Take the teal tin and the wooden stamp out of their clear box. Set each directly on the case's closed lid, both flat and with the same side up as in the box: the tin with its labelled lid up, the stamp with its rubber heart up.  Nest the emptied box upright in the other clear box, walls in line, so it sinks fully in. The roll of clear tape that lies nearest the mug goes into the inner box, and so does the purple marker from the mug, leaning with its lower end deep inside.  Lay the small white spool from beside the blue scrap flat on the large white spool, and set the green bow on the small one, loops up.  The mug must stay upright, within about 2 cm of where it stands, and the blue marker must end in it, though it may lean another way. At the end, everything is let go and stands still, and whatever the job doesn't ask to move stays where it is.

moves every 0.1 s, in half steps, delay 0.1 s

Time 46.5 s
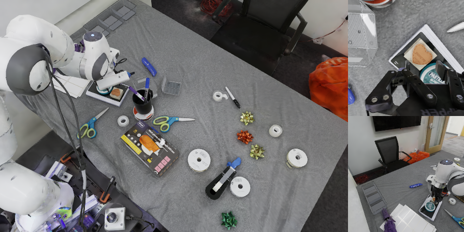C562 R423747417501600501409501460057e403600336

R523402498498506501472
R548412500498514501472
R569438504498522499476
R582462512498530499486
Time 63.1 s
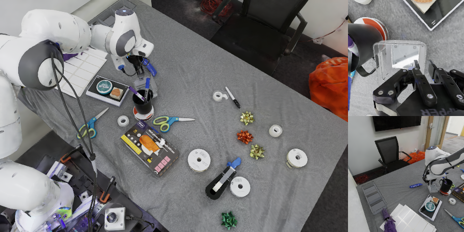C562 R456739428505599488462513591024e405611346

R503496505
R501496504
R500496506
R500496506
R501496504
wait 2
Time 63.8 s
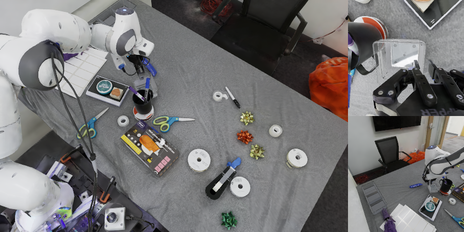C562 R457739429506599488462513592024e405611346

hold
hold
hold
hold
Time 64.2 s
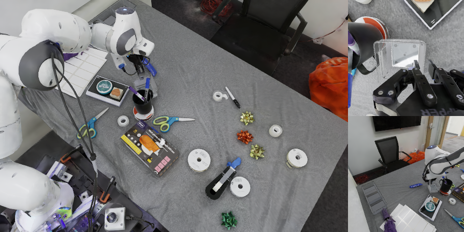C562 R457738429505599488462513592024e405611346

hold
hold
hold
hold
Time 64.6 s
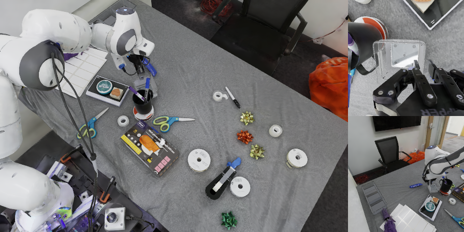C562 R456739429505599488462513591024e405612347

hold
R498480501
R497462503
R491440502
R486426496
R462436473502496499506
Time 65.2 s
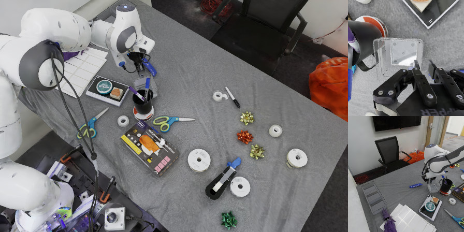C562 R457735430504599488462513591024e405611346

R438452452502494499506
R421472433502490501500
R414484419504488499500
R415490415509486498500
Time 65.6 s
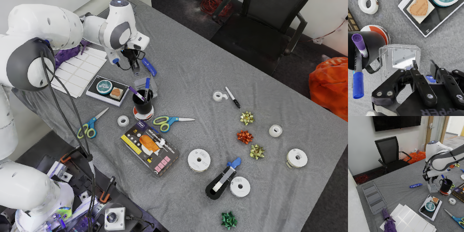C562 R450730428503599488459512591031e402605342

R416492411509486498500
R437490427507488496500
R445490421509488496500
R448494416509486496500
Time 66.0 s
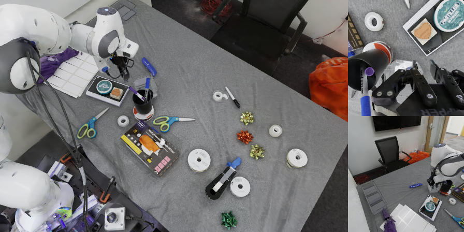C562 R439730419501599490455510589031e399598335

R445498404511484497500
R457496420509488496500
R469496415509488496500
R479498407511488497500
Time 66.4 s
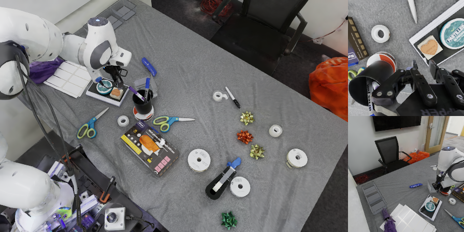C562 R432732409501600492450507586031e397593328

R485502394511486497500
R490500412511490497500
R499504413511488499500
R507508411511486499500
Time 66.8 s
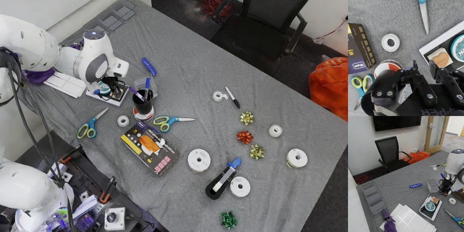C562 R431734398500600494445505584031e396589322

R511516404513486499500
R508510423511490499500
R503522436511494499500
R498530454509496498500
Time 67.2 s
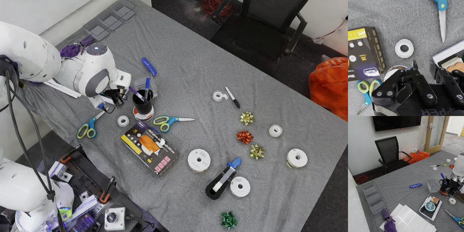C562 R433738387500600496441503580031e397588319

R496538462509498498500
R498542468507498498500
R499538475507498498500
R498534483505498497500
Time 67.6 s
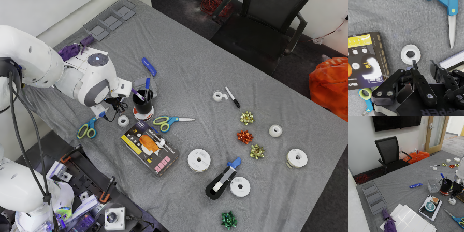C562 R434743382499600497440501580031e399588320

R498530491
R497526495505500497500
R499524498505500497500
R501522498505500497500
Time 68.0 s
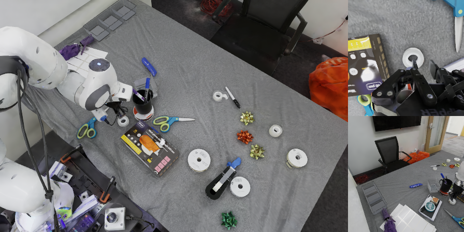C562 R433747380499600497439502579031e400590322

R501522498505500497500
R502520501507500498500
R501514502507500498500
R501508502505500497500
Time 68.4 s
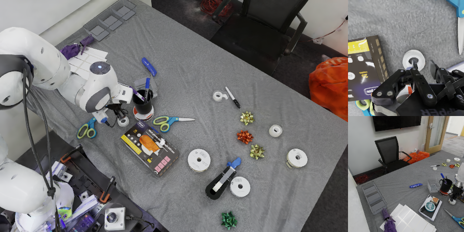C562 R433750380499600497439501580031e401592324

R503504503505500497500
R503500505505500495500
R503500505505500495500
R501500502505500495500
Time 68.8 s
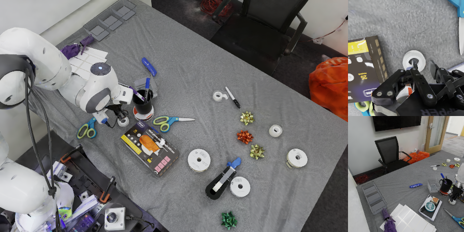C562 R433751380499600498439501580031e401592325

hold
R497502495
R495502495
R495500497
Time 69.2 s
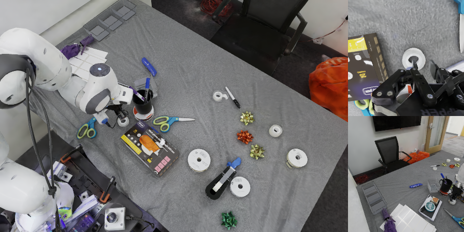C562 R434751380500600500439500580031e401592325

R497498497
hold
hold
hold
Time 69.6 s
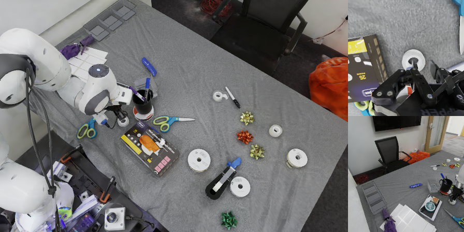C562 R433751380500600500439500579031e401592326

hold
R503504505
R504512509
R504514509
R504518509
R504522509
R504524509
R503524511
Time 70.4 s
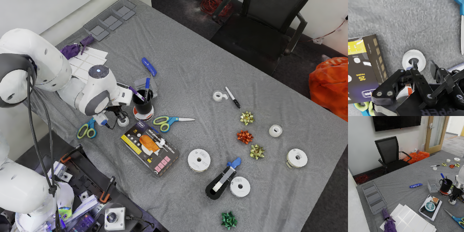C562 R433752380501600500439500579031e402593326

R503526511
R503526513
R503526513
R504526516
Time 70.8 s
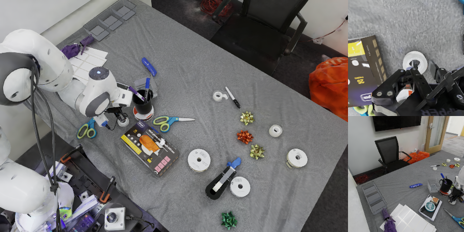C562 R433755380501600500439501579031e402594328

R505522514
R505518514
R505516514
R505516514
R505516514
